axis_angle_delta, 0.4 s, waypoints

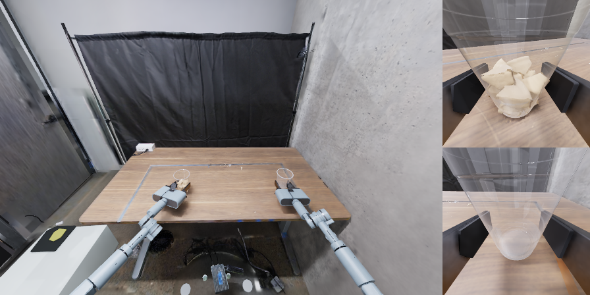R 761 -397 64, 98 1 -20, 2 -100 2, 73. L 743 225 66, 92 -33 -21, -33 -94 0, 74. Base. Camera 69 2 749, 85 -1 -52, 0 -100 2

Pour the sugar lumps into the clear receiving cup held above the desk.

right position: -0.1 -0.7 -0.1; rotation: 0.85 -0.08 -0.52 1.6; gripper: 7.1
left rotation: -0.06 -0.95 -0.30 0.1; gripper: 7.1
base: 0.0 0.0 0.0
